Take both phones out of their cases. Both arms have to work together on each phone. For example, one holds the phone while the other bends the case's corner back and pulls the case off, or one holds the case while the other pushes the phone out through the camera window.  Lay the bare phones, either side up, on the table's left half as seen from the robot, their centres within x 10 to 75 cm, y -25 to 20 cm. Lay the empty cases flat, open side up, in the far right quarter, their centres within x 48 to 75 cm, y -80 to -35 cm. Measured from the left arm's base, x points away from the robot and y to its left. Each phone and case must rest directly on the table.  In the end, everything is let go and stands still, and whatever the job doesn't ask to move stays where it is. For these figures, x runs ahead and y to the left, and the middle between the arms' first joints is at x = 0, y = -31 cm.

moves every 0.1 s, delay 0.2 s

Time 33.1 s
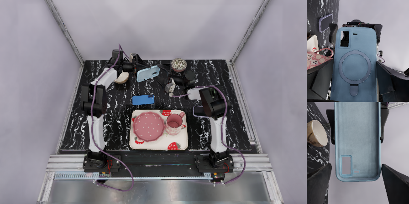C560 R499690410402486513516403520087 L492688409598519510516404522075

R500499499501499500460
R500500499500499500460
R499501499500499500460
R499501499500499500460 L500500501500501500514
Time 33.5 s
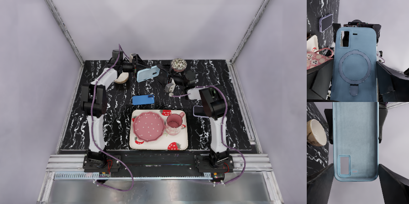C560 R500689411402486513517403520075 L492689409598519510516404522075

R499500499500499500460 L500500501500501500514
L500500501500501500513
hold
hold
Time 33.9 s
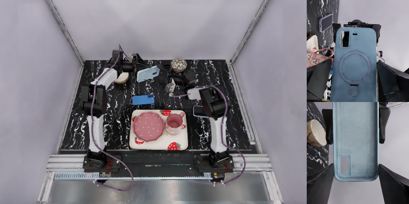C560 R499689410402486513516403520075 L492689409598519510516404523086

hold
L500502500
R500499500 L493504503499499500500
R501499500498501500490 L487504507499497500500
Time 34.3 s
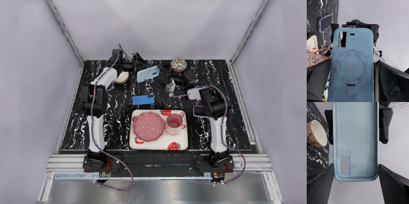C560 R499689410402486512516403520075 L492687409598519510516404522087

R504495501492503501490 L468504516499493500500
R507491501486506502490 L450504525499488500500
R513488502474512503490 L426504533499483500500
R518487503464518505490 L413503535499480500500
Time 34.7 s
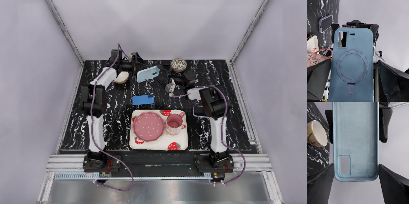C560 R499689410402486513516404522075 L489688410597519512516404522087

R524498506453524506490 L422503528499482500500
R528513508444529507490 L437503520499486500500
R531539511437533507490 L463503511500492500500
R533559512432536506490 L482502505500496500500
